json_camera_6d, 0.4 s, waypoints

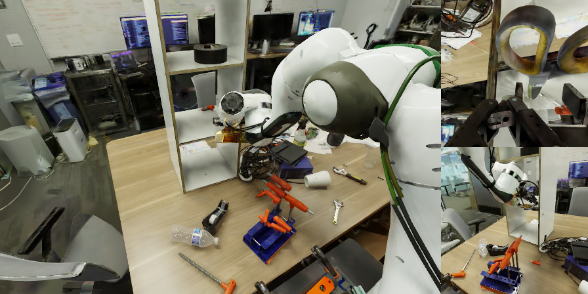R 38 -101 979, 1 10 99, -100 0 1, 45. Camera 832, 0 -81 -59
{"arm": {"position": [0.038, -0.101, 0.979], "rotation": [-0.003, 0.995, -0.100, -1.000, -0.002, 0.008], "gripper": 0.045}}

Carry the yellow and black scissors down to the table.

{"arm": {"position": [0.039, -0.088, 0.993], "rotation": [-0.007, 0.996, -0.091, -1.000, -0.007, 0.004], "gripper": 0.045}}
